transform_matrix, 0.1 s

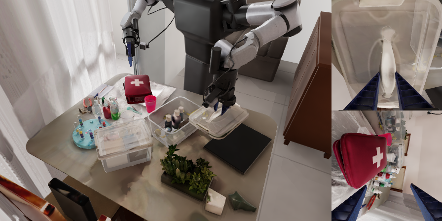R 323 -244 179, 47 79 -38, 20 33 92, 89. L 301 399 173, 0 0 -100, 5 -100 0, 31. Camera 990 809 818, -52 -57 -64, -74 67 1
right matrix: -0.859 0.196 0.473 0.323 0.512 0.327 0.794 -0.244 0.001 0.924 -0.382 0.179; gripper: 0.089
left matrix: 0.999 0.051 0.002 0.301 0.051 -0.999 -0.002 0.399 0.002 0.003 -1.000 0.173; gripper: 0.031

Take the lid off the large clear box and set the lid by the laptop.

right matrix: -0.859 0.195 0.474 0.323 0.513 0.326 0.794 -0.244 0.000 0.925 -0.380 0.179; gripper: 0.090
left matrix: 0.998 0.057 -0.002 0.268 0.057 -0.998 -0.004 0.447 -0.002 0.004 -1.000 0.168; gripper: 0.000
